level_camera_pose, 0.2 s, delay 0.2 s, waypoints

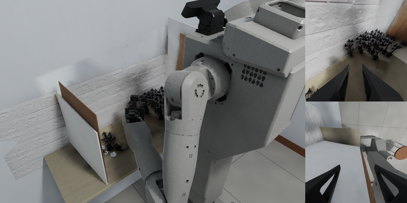R 338 556 1195, -2 100 -1, 64 0 -77, 90. L -93 793 1071, 4 37 93, 100 -1 -4, 33. Camera 965, 0 56 83, 100 0 0
R585639549498600499564500423090 L477698518504537593600499496033

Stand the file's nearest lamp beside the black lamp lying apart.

L486696528525537589596500473032
